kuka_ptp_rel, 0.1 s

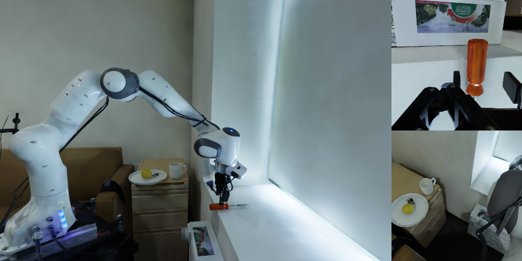R joints -40 39 -5 -97 30 132 -22, 514 -420 65, 20 24 -95, 66 68 31, 58. Camera -217 -832 496, 79 60 -14, 60 -80 0

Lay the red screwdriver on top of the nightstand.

PTP_REL {A1 0.06, A2 0.48, A3 0.10, A4 0.12, A5 0.17, A6 0.39, A7 -0.10}
GRIP(57.0)
